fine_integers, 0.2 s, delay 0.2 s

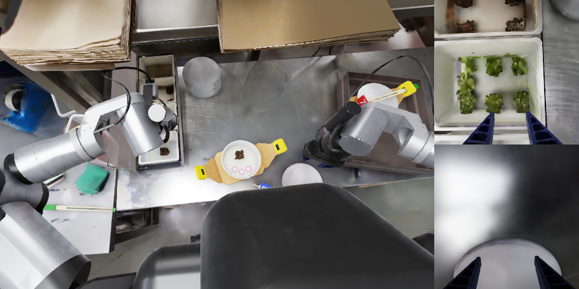R 262 -321 85, 0 1 -100, -45 -89 -1, 55. L 443 181 161, 46 0 -89, 0 -100 0, 33. Camera 136 33 819, 30 -3 -95, -11 -99 0
26246,-32119,8489,-30487,7256,84,5458,44280,18125,16116,-30507,-62,-7347,3347

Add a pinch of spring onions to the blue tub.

26517,-32177,8997,-30487,7227,-13,5530,45183,20151,15577,-30491,-241,-7634,3478
